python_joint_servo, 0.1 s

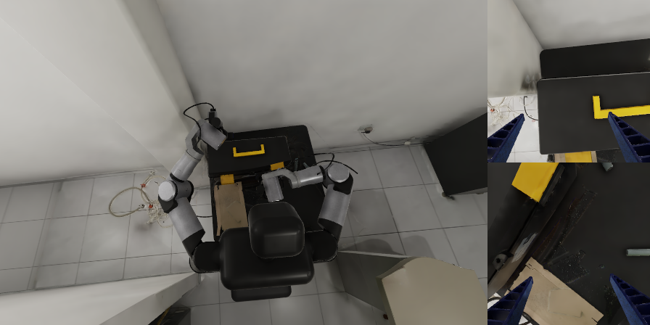R joints -91 -50 75 -126 -72 88 57, 319 -81 252, 30 -9 -95, -72 -68 -16, 94. L joints -91 50 -43 -75 67 95 51, 563 165 433, 49 -2 -87, -5 -100 0, 102. Camera 49 56 1369, 35 -1 -94, -9 -100 -2
right.servo_j([-1.593, -0.867, 1.316, -2.207, -1.261, 1.540, 1.003])
right.gripper.move(0.094)
left.servo_j([-1.596, 0.880, -0.759, -1.308, 1.165, 1.659, 0.882])
left.gripper.move(0.102)

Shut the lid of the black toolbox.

right.servo_j([-1.595, -0.868, 1.318, -2.207, -1.262, 1.539, 1.003])
right.gripper.move(0.095)
left.servo_j([-1.600, 0.887, -0.757, -1.326, 1.172, 1.669, 0.874])
left.gripper.move(0.103)
